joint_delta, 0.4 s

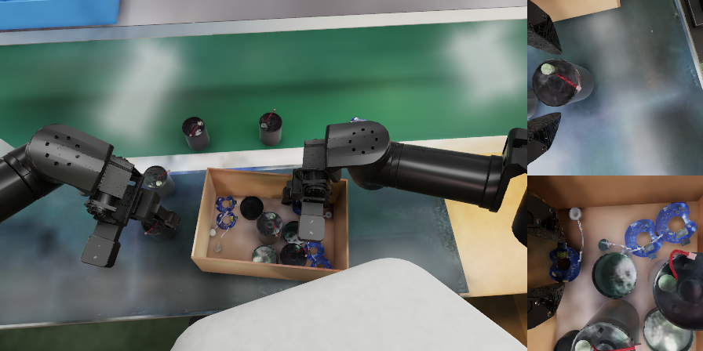R joints -71 -32 99 -91 28 -15 69, 401 -86 30, 2 0 -100, 16 99 0, 52. L joints -79 58 -97 -97 -48 -58 -49, 371 263 69, 0 0 -100, 31 95 0, 74. Camera 148 28 861, 38 -2 -93, -7 -100 0

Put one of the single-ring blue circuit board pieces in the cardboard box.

R500494503486490503508493 L500500500500500500500501
